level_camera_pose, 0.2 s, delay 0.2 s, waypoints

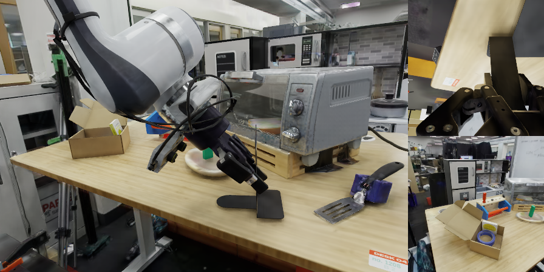R 87 223 431, 66 74 -15, 19 2 98, 32. Camera 296, -2 29 96, 100 7 0
R522556358566574485519502598032

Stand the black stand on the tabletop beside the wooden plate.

R522556359566574488518500598000
